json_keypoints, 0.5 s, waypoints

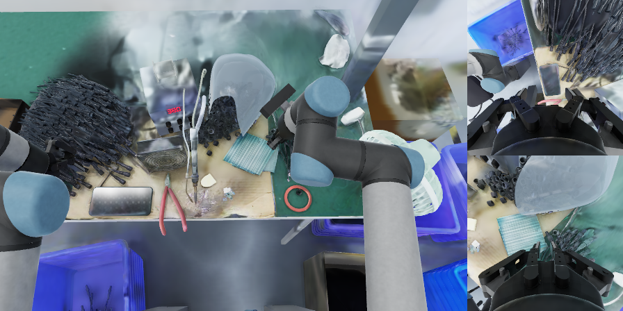R 520 -162 54, 22 17 -96, 71 -71 4, 24. L 343 315 156, -4 -17 -98, 98 -17 -1, 85. Camera 142 -37 748, 42 0 -91, -1 -100 0
{"right": {"points": [493.0, -182.5, 169.5, 504.3, -146.6, 53.4, 535.4, -177.7, 55.2]}, "left": {"points": [348.0, 335.7, 274.5, 394.9, 305.7, 156.0, 291.7, 323.9, 156.8]}}

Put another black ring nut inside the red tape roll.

{"right": {"points": [569.7, -153.3, 162.4, 558.9, -128.1, 43.5, 597.1, -150.1, 43.5]}, "left": {"points": [348.0, 335.6, 274.3, 395.0, 305.5, 155.8, 291.6, 323.9, 156.7]}}
